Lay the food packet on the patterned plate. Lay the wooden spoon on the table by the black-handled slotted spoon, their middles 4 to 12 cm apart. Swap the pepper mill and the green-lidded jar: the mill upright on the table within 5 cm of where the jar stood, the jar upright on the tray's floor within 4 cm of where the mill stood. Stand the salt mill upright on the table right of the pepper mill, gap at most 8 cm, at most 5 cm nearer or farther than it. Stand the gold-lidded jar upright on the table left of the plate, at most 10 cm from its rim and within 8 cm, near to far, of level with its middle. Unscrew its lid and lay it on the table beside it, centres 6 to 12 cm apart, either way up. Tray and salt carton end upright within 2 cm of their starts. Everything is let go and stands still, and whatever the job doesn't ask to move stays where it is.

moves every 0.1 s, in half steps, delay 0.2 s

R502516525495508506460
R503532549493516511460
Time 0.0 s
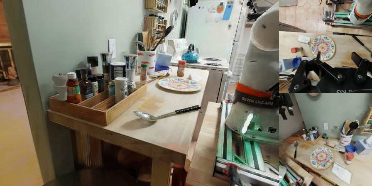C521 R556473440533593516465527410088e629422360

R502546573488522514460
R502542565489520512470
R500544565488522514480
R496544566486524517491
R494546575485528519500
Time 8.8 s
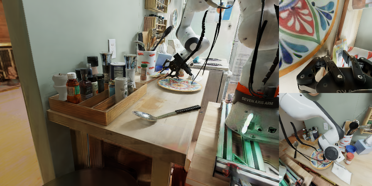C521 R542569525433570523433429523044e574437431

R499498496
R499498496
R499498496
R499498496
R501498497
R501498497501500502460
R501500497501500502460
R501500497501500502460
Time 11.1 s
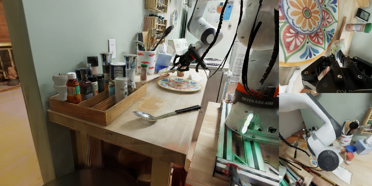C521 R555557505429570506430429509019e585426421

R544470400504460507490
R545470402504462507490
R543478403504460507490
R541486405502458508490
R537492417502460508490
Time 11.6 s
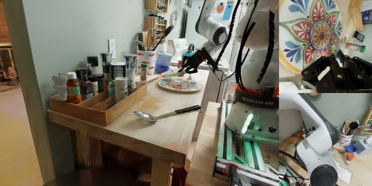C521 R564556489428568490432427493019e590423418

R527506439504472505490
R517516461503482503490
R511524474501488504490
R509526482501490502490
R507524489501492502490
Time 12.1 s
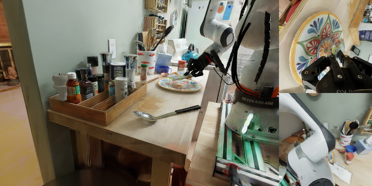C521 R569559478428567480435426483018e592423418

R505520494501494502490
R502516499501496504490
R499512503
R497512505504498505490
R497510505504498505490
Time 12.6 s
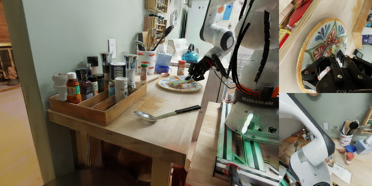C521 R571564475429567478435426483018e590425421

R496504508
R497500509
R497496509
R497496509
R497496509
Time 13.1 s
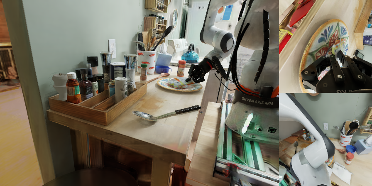C521 R571566474429567478435426482018e590426423

R497496509
R497496509
R497496509
R496496508
R497498505
hold
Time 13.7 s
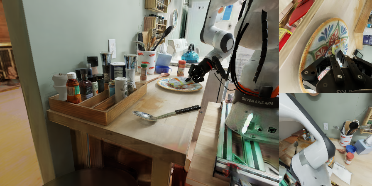C521 R571566475428566478436425481018e590426423

hold
hold
hold
hold
R500498500500500500526
R500496500500500500526
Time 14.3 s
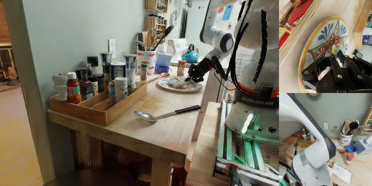C521 R570566476428566478437425481018e590426423

R500496500500500500526
R500496500500500500517
R530492507499500498507
R557488515
R583484522
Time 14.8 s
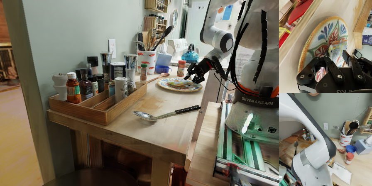C521 R570566476428566478437425481044e591426423

R576458516496508487500
R559436509495518477500
R520424510492526467500
R488418516492532461500
R453438525494534460500
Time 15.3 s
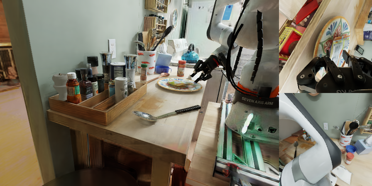C521 R583560482431570483431429488044e594424420

R434462531494534460500
R445484519497526470500
R447502523494526468500
R451512530494528466500
R460510527495524470500
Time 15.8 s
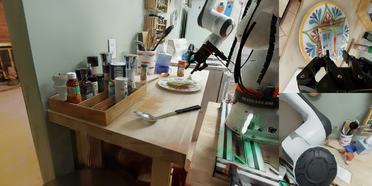C521 R573552490444582492417444504044e594419408

R453510538496526468500
R451508549495528466500
R458508547497524470500
R452512555496526468500
R450518562495528466500
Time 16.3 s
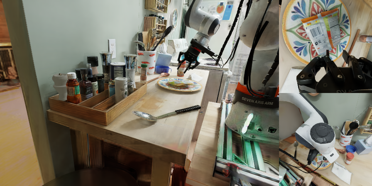C521 R562553497457590497411458520044e590419408

R459518557497526470500
R451518564498526467500
R448518567497528465500
R456516560499524469500
R452516566499526469500
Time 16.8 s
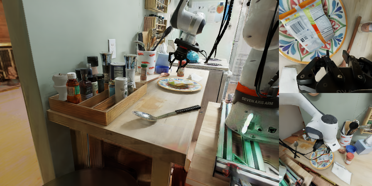C521 R553555505472596499410474535044e582422412

R453516565500526468500
R458514566500524468500
R469510549501518477500
R475506541500514479500
R482504537498514482500
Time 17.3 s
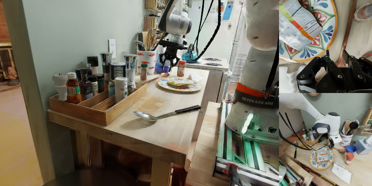C521 R543558514487599501413488548044e572428417

R484500535498512482500
R482498531499510484500
R483498526499508484500
R484498524500508485500
R486496523502508485500
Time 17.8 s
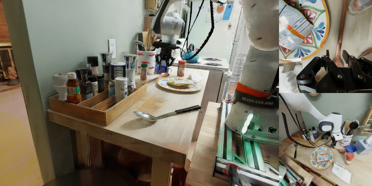C521 R540559519493600499416495554044e566432420

R486496523502508485500
R488496521502506485500
R492496515501504489500
R497494511501502491500
R501494508501502491500
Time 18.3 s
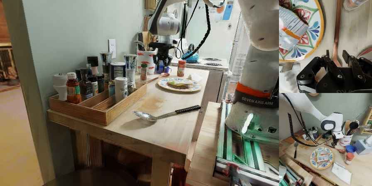C521 R537560521498600499418499558044e563435422

R502492506502502493500
R500490506502502493500
R499492504503500495500
R499494503
hold
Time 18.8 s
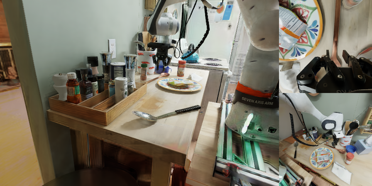C521 R537559522500600499419500558044e562436422

hold
hold
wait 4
R498524501500500500493
R494544502500498500493
R492558502500498500495
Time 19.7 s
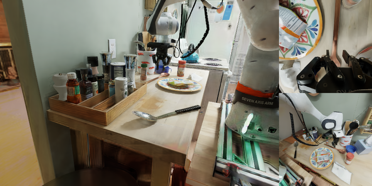C521 R537559522501600500419501558042e561436422

R489550506
R487546512
R488538514502500506500
R486532515502500508500
R486530515503500510500
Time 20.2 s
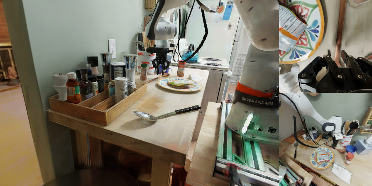C521 R537567521505600498418505557037e559439424

R485526513503500510500
R485526513503498510500
R485524511503498510500
R485524513503498510500
R487520511502498508500
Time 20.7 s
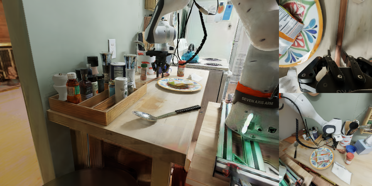C521 R537571522505600498418505558037e557442426

R487514512502498508500
R500500500500500500500
hold
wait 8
R496498501501498504463
R493496504502498508463
